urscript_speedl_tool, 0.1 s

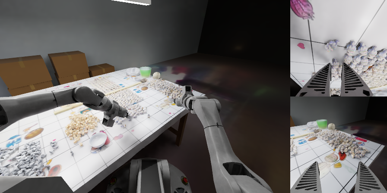R 244 465 746, -2 47 88, 100 2 1, 119. L -111 533 621, 35 77 54, -84 0 54, 33. Base. Camera 558, 0 51 86, 100 0 0

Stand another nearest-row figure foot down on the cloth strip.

speedl(in_tool([0.000, 0.000, 0.000, 0.00, 0.00, 0.00]), a=5) # right
rq_move(1) # right
speedl(in_tool([0.007, -0.010, 0.014, 0.00, 0.00, 0.00]), a=5) # left
rq_move(197) # left
set_base([0.000, 0.000, 0.00])
